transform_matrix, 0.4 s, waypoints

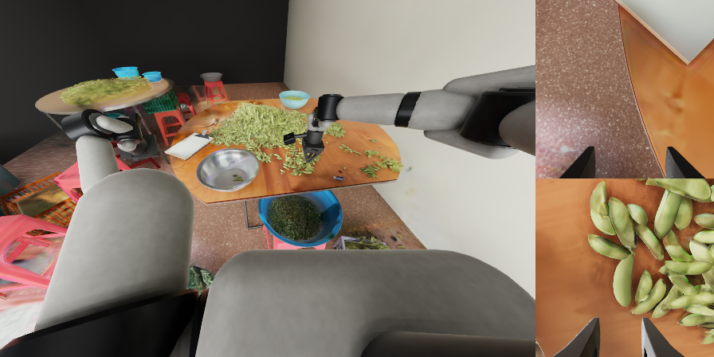R 550 -108 82, 2 1 -100, 100 -6 2, 22. L 520 489 128, 60 21 -77, 34 -94 1, 37. Base. Camera 63 60 468, 70 0 -72, 0 -100 0
right matrix: 0.058 0.998 0.017 0.550 0.998 -0.058 0.007 -0.108 0.008 0.017 -1.000 0.082; gripper: 0.022
left matrix: 0.724 0.338 0.601 0.520 0.265 -0.941 0.210 0.489 0.637 0.007 -0.771 0.128; gripper: 0.037
base: 0.000 0.000 0.000

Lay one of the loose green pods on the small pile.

right matrix: 0.074 0.997 0.017 0.551 0.997 -0.075 0.004 -0.118 0.005 0.016 -1.000 0.069; gripper: 0.023
left matrix: 0.724 0.335 0.603 0.520 0.263 -0.942 0.208 0.488 0.638 0.008 -0.770 0.128
